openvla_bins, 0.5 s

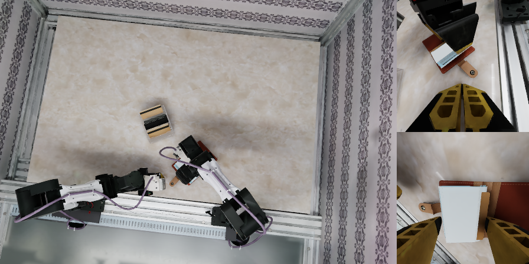R -30 143 1425, -24 22 94, 71 -62 33, 70. L -139 179 1407, 75 -3 66, 7 100 -4, 0. Camera 1451, 0 -18 -98

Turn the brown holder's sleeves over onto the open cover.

127 131 131 146 150 123 185 128 128 128 128 128 128 0
